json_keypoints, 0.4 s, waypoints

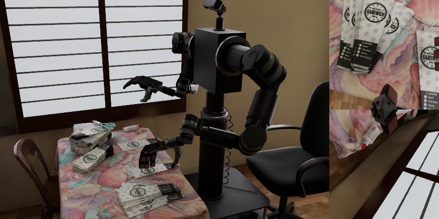R 353 -473 239, 93 1 -38, 1 -100 0, 117, tips -37 84 168, 68 210 227, 65 238 202, 65 258 170. L 420 258 72, -62 -37 -69, -79 32 53, 117, tips -33 -92 164, 55 -216 210, 50 -244 186, 46 -261 153. Camera 947 1677 957, -32 -88 -34, -94 34 0
{"right": {"points": [241.4, -473.4, 283.9, 352.2, -404.1, 238.9, 353.0, -541.1, 238.4], "thumb": [-37.0, 84.3, 167.6], "index": [67.9, 210.1, 226.7], "middle": [65.3, 238.2, 202.2], "ring": [65.4, 257.5, 169.9]}, "left": {"points": [493.9, 302.3, 155.5, 365.8, 279.5, 108.6, 473.9, 235.9, 35.9], "thumb": [-32.5, -92.0, 163.7], "index": [55.3, -215.9, 209.9], "middle": [50.0, -243.6, 185.6], "ring": [46.3, -260.8, 152.9]}}

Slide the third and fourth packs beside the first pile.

{"right": {"thumb": [-37.3, 84.5, 166.9], "index": [67.8, 210.1, 226.7], "middle": [64.9, 238.1, 202.2], "ring": [64.8, 257.4, 169.9]}, "left": {"points": [506.3, 317.5, 162.8, 378.4, 295.5, 115.4, 486.1, 252.9, 42.3], "thumb": [-32.2, -92.2, 163.4], "index": [54.9, -215.8, 209.8], "middle": [49.6, -243.4, 185.5], "ring": [46.3, -260.7, 152.9]}}
